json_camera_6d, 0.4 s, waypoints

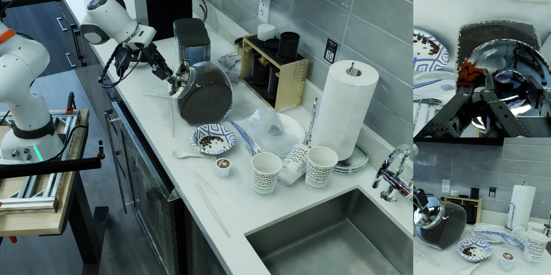R -124 -209 1381, 57 54 62, -18 -65 74, 43. Camera 921, 0 -76 -65
{"arm": {"position": [-0.124, -0.209, 1.381], "rotation": [-0.802, 0.534, 0.268, -0.184, -0.648, 0.739], "gripper": 0.043}}

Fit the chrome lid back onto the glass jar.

{"arm": {"position": [-0.123, -0.208, 1.386], "rotation": [-0.801, 0.540, 0.258, -0.196, -0.643, 0.740], "gripper": 0.003}}
